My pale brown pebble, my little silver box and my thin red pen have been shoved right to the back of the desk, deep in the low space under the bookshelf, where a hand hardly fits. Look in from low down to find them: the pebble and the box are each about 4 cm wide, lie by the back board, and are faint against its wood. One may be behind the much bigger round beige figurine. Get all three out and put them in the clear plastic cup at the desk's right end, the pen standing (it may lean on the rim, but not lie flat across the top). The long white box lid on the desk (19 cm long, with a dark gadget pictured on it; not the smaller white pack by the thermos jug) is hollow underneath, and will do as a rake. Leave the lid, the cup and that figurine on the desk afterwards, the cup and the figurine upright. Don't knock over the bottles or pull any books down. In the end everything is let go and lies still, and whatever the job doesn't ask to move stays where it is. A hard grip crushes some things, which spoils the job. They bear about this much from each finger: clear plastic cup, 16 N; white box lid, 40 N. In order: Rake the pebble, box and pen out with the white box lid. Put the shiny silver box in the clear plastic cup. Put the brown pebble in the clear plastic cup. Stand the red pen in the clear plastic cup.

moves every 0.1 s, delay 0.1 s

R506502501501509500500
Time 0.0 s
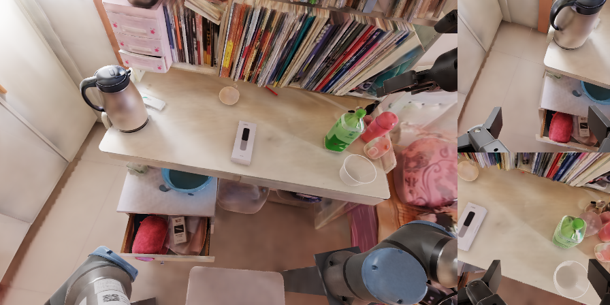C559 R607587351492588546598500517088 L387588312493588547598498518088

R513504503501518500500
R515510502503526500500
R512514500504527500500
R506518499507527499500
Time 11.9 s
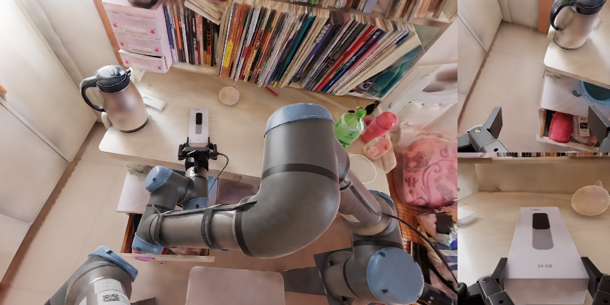C559 R486678375495525597600500506075 L387588312493588547598498518088

R545483500
R561496497
R574505495
R573504494
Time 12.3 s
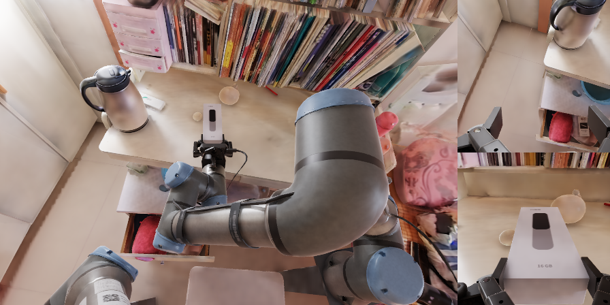C559 R502674375495525597600500506075 L387588312493588547598498518088

R574505494
R574505494
R573505495
R573505495
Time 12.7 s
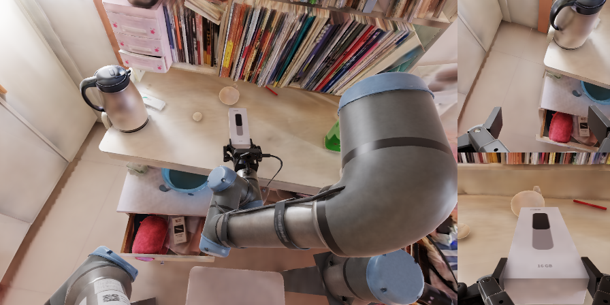C559 R533677373494525597600500506075 L387588312493588547598498518088

R567505495
R561505495
R544503497
R532502498
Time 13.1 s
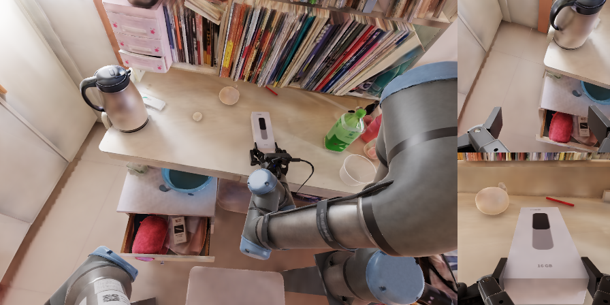C559 R555679371495525597600500506075 L387588312493588547598498518088

R514500499
R506500499
hold
hold
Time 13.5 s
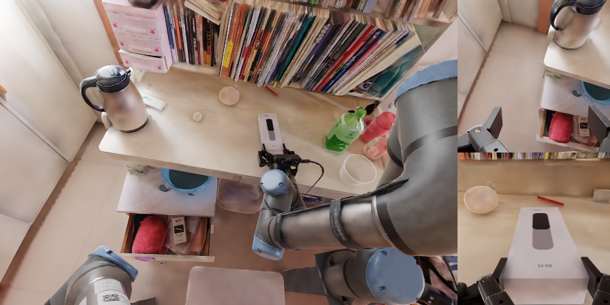C559 R559679371495525597600500506075 L387588312493588547598498518088

R500498508501500498490
R500498516500500497490
R500496535500500494490
R500495548499500493490
R501493564500500490490
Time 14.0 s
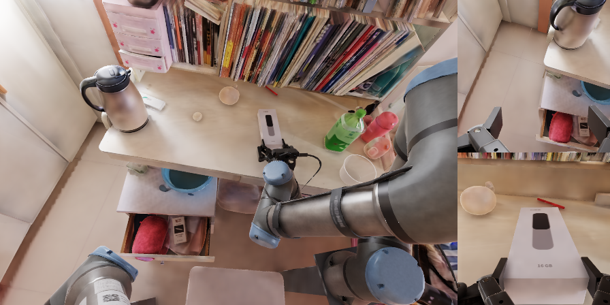C559 R558678381496526597600494506075 L387588312493588547598498518088

R502494569499499489490
R503495571499499490490
R503497568499500492490
R504501564500500495490
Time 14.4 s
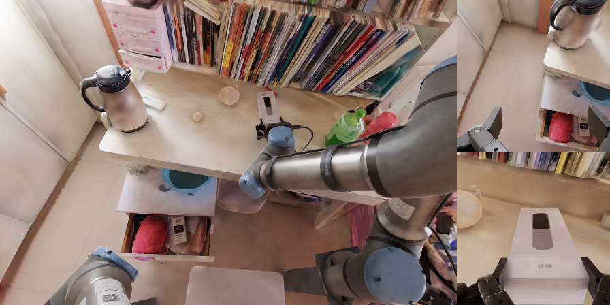C559 R559675407498527596598482507075 L387588312493588547598498518088

R505503561500500496490
R507504557
R507504554
R506504541
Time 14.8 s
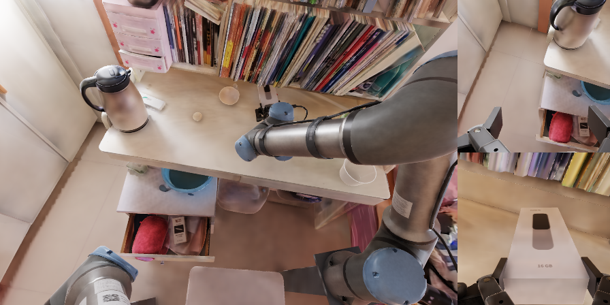C559 R560676428499527596598479507075 L387588312493588547598498518088

R504504529
R502506513
R501508506
R501509500
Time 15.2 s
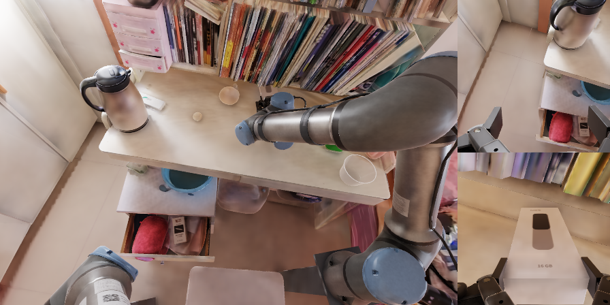C559 R561678435499527596598479507075 L387588312493588547598498518088

R501510500
R510507500
R519504500
R532501500
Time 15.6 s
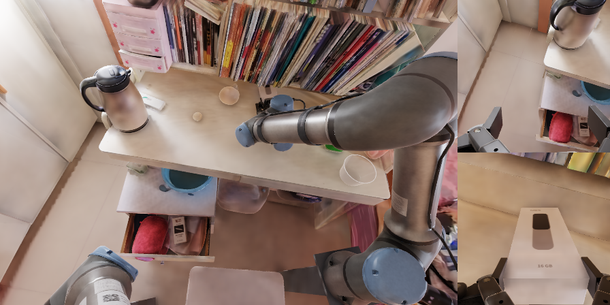C559 R564681436499527596597479507075 L387588312493588547598498518088

R537499500
R536499501
R530499501
R517500501500500503490
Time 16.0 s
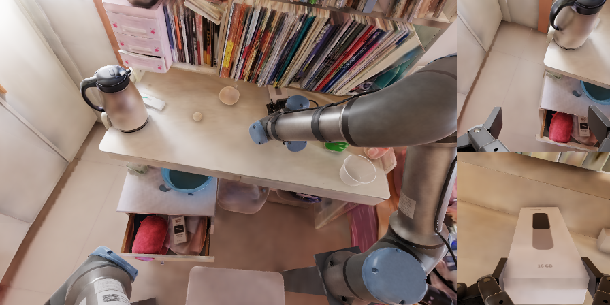C559 R576681436499527596597479507075 L387588312493588547598498518088

R509501500500500506490
R503502500499500512490
R504503500499501515490
R504503500499501514490
